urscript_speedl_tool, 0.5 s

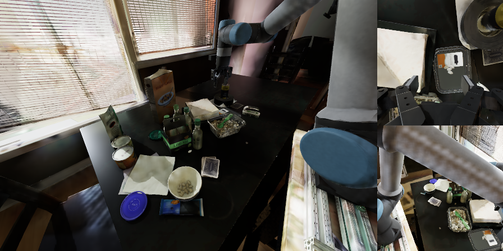R 188 256 767, 0 100 -1, 90 0 44, 66. Camera 463, -2 59 80, 100 4 0

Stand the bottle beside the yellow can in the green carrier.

speedl(in_tool([-0.167, -0.218, 0.008, 0.00, -0.01, 0.00]), a=5)
rq_move(86)
